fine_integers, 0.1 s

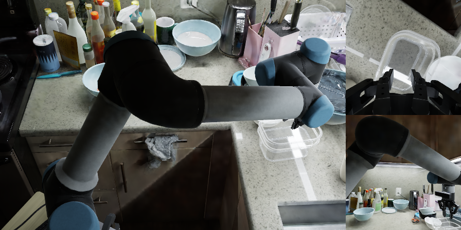R 622 -364 167, 8 2 -100, 53 84 6, 32. Camera -271 -400 1013, 63 32 -71, 45 -89 0
62169,-36368,16667,8549,29526,619,3170

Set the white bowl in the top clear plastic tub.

64940,-31526,17120,2664,30549,-841,3159
